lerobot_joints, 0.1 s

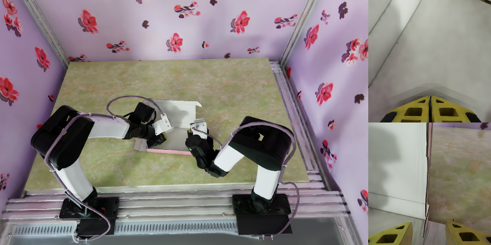R joints 55 102 23 49 46 19, 296 -90 56, 93 9 -35, 12 -99 7, 28. L joints -34 100 45 -3 19 31, 283 48 15, 22 -54 -81, -94 -35 -1, 0. Camera -181 -34 848, 54 0 -84, -2 -100 -1
{"right_j1.pos": 55.4, "right_j2.pos": 101.8, "right_j3.pos": 22.6, "right_j4.pos": 49.5, "right_j5.pos": 46.4, "right_j6.pos": 18.9, "right_grip.pos": 30, "left_j1.pos": -33.9, "left_j2.pos": 100.5, "left_j3.pos": 45.3, "left_j4.pos": -3.4, "left_j5.pos": 19.4, "left_j6.pos": 30.7, "left_grip.pos": 0}

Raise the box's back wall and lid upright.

{"right_j1.pos": 53.7, "right_j2.pos": 105.1, "right_j3.pos": 24.1, "right_j4.pos": 59.8, "right_j5.pos": 47.9, "right_j6.pos": 16.0, "right_grip.pos": 31, "left_j1.pos": -33.7, "left_j2.pos": 101.1, "left_j3.pos": 45.1, "left_j4.pos": -4.8, "left_j5.pos": 19.1, "left_j6.pos": 31.2, "left_grip.pos": 0}
